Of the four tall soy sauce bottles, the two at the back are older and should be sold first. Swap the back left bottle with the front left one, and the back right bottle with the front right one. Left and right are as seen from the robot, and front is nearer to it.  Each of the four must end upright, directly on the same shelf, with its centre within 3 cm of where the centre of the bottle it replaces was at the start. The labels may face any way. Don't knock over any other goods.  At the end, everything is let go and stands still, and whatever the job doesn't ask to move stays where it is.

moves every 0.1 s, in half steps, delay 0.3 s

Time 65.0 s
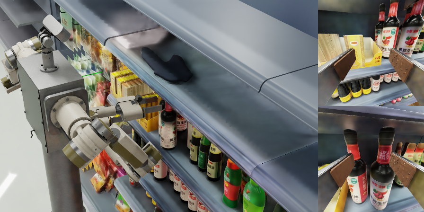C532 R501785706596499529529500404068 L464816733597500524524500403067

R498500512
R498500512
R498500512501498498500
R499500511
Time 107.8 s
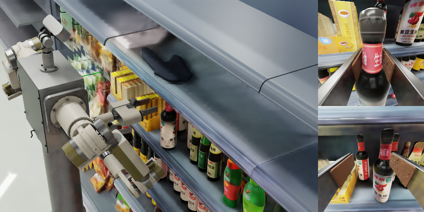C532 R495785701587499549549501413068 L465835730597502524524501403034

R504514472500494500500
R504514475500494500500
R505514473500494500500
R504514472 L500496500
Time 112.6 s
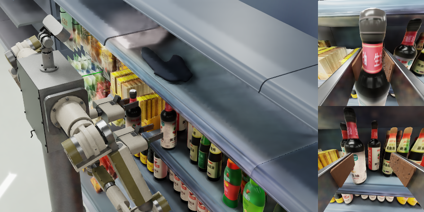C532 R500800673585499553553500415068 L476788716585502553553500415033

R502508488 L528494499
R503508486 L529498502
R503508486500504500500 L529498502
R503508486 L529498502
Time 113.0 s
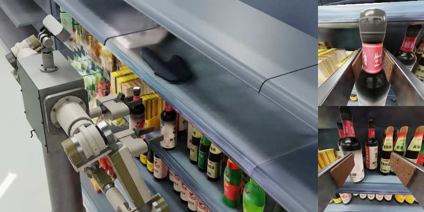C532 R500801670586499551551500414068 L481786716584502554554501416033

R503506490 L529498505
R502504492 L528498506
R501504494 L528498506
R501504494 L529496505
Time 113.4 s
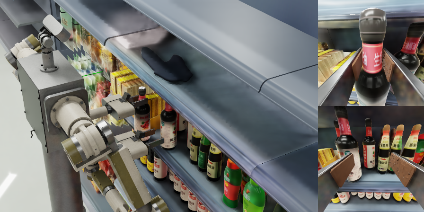C532 R501803668587499550550500413068 L487786717584502554554501416033

R501504494500502500500 L529496505
R501504494 L527496505
R500504496 L528498506
R503504495 L528498506500502500490
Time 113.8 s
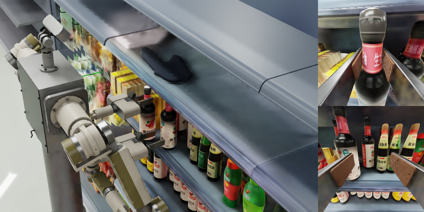C532 R501803666587499550550500413068 L493785718584502554554501416033

R501502494 L527498508
R501502494500502500500 L527498508
R503504495 L527498508501502498490
R501502498 L523498508
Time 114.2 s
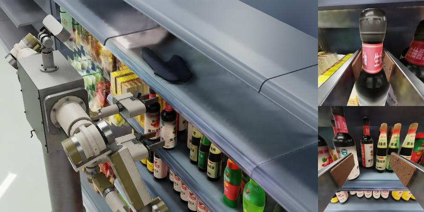C532 R501804665587499549549500413068 L499785720585502553553500415033

R499502497 L520498509
R499502497 L519498506502502501490
R502502496 L519498506
L518500505
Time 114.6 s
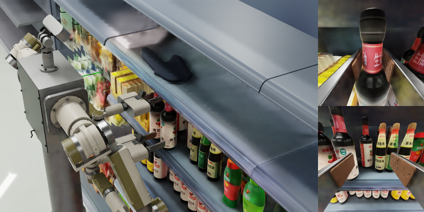C532 R502804665587499549549501413068 L503785721585502552552500415033

R501500498 L514500503
R498502499 L510500503
R498502499 L510500503
L512500502
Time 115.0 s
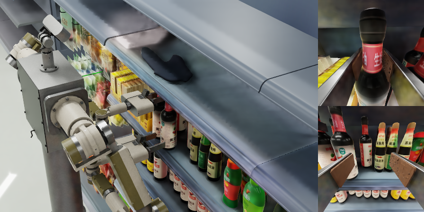C532 R502805664587499549549500413068 L507785722586502552552501414033

L511498501500502500490
L508498502
L508500502
L508500502
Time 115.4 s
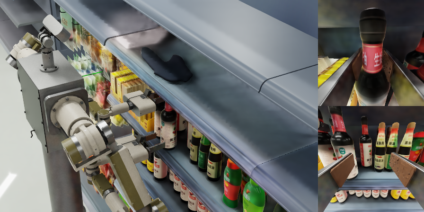C532 R502805664587499549549500413068 L509785723586502551551501414033

L508498502
L506498501
L506500501
L506500501
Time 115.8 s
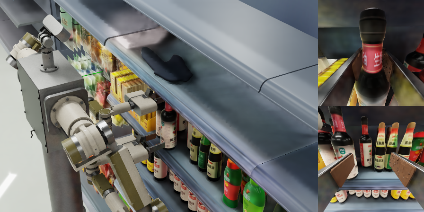C532 R502805664587499549549501413068 L511785723586502551551501414033

L506500501
L504498500
L502502501
L500504500
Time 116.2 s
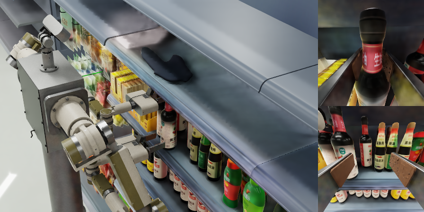C532 R502805664587499549549501413068 L512785724586502551551501414033

L500504500
L500504500
L500504500
L500506500
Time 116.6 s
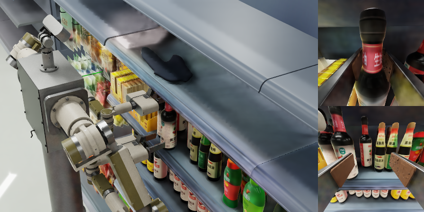C532 R502805664587499549549501413068 L512786724586502551551501414033

L500506500
hold
hold
hold
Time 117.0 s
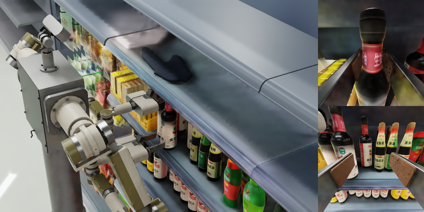C532 R502805664587499549549501413068 L512786723586501551551501414033

hold
L502502501500502500534
L503502499500502500534
L500502500500500500525
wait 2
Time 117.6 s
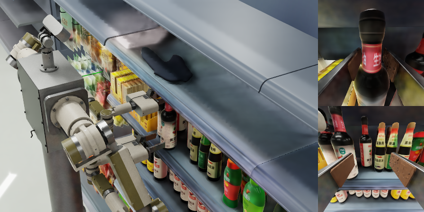C532 R502805664587499549549501413068 L512785723587500550550500413066

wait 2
L488500496
L477500492500502500500
L480502491
L481504492
L479502489
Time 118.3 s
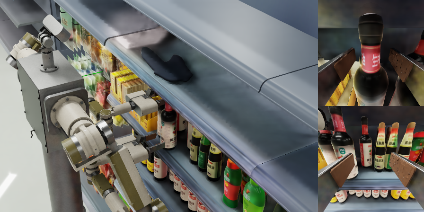C532 R502805664587499549549501413068 L510785722587500549549499413067

L479502489
L482502490
L484502491
L484500491
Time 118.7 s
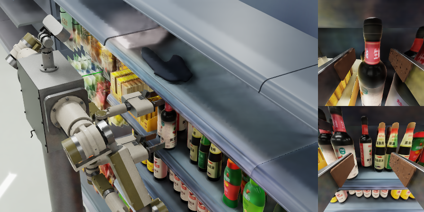C532 R502805664587499549549501413068 L506785720587500549549500413067

L486502492
L491502495
L494500494
L492500493
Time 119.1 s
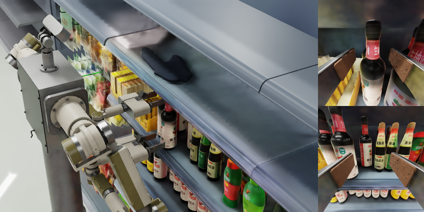C532 R502805664587499549549501413068 L503786719587500549549499413067

L490500493
L492500493
L492500493500498500500
L494500494
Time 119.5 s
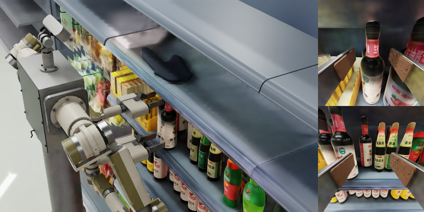C532 R502805664587499549549501413068 L501786718587500549549500413067

L494500494
L496500495
L496502495
L495502497
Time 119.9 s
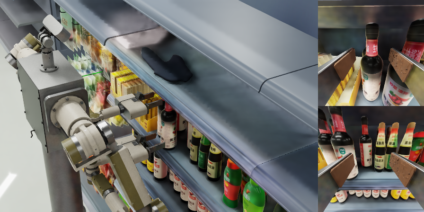C532 R502805664587499549549501413068 L500785716587500550550499413067

L496500498
L497500496
L496500495
L495500497
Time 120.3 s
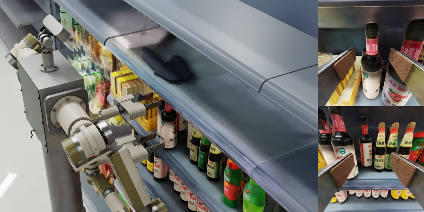C532 R502805664587499549549501413068 L499786716587500550550499413067

L496500498
L496500498
L497500496
L497500496
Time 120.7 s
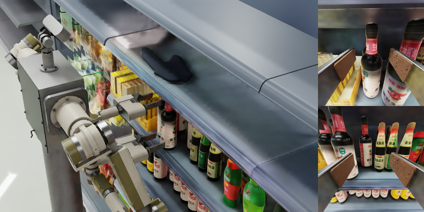C532 R502805664587499549549501413068 L498786715587500550550499413067

L495500497
L496500498
hold
hold
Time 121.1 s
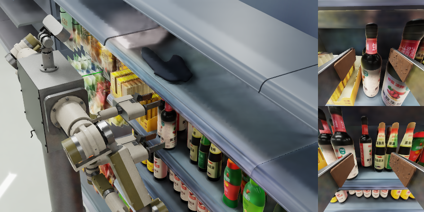C532 R502805664587499549549501413068 L497786715587500550550500413067

hold
hold
hold
hold
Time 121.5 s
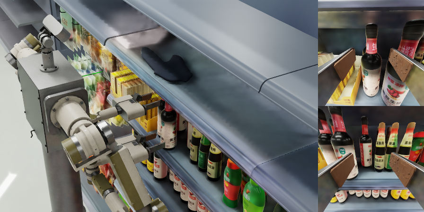C532 R502805664587499549549501413068 L497786715587500550550499413067

hold
hold
hold
hold
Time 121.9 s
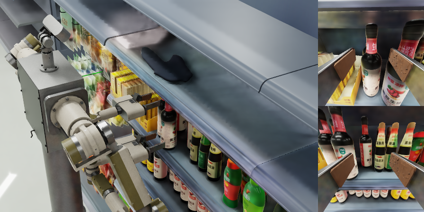C532 R502805664587499549549501413068 L497786715587500550550499413067

hold
hold
hold
hold
